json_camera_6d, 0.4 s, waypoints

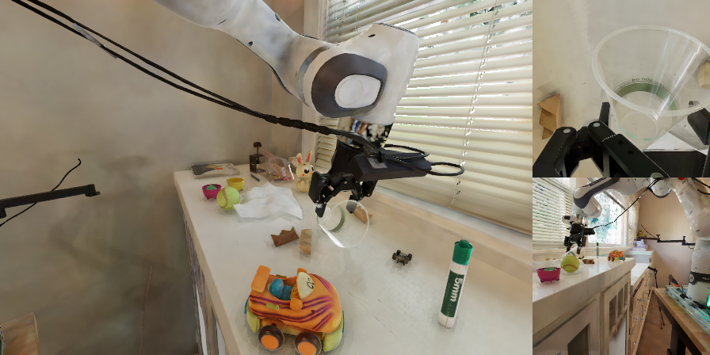R 149 73 563, -11 84 54, -95 8 -31, 74. Camera 281, -1 -96 -28
{"arm": {"position": [0.149, 0.073, 0.563], "rotation": [0.301, 0.544, -0.783, -0.947, 0.076, -0.311], "gripper": 0.074}}

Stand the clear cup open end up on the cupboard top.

{"arm": {"position": [0.146, 0.040, 0.548], "rotation": [0.304, 0.414, -0.858, -0.952, 0.093, -0.292], "gripper": 0.074}}
